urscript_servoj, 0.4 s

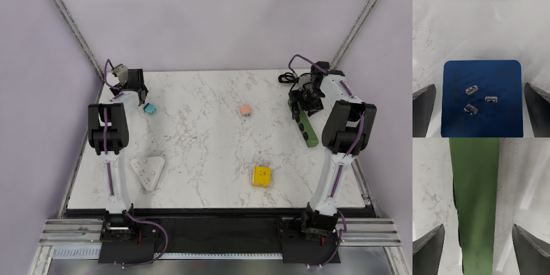R joints -10 132 111 -55 -4 -19, 470 -374 40, 26 5 -96, 19 -98 0, 67. L joints 1 137 100 -3 -37 -25, 590 403 41, 60 61 -52, 70 -71 -2, 86. Camera -111 15 855, 50 3 -87, 1 -100 -3
servoj([-0.1691, 2.3055, 1.9368, -0.9589, -0.0688, -0.3274]) # right
rq_move(57) # right
servoj([0.0190, 2.3856, 1.7447, -0.0520, -0.6401, -0.4337]) # left
rq_move(0) # left

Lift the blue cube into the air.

servoj([-0.1683, 2.3152, 1.9389, -0.9614, -0.0650, -0.3245]) # right
rq_move(60) # right
servoj([0.0224, 2.3811, 1.7417, -0.0392, -0.6219, -0.4275]) # left
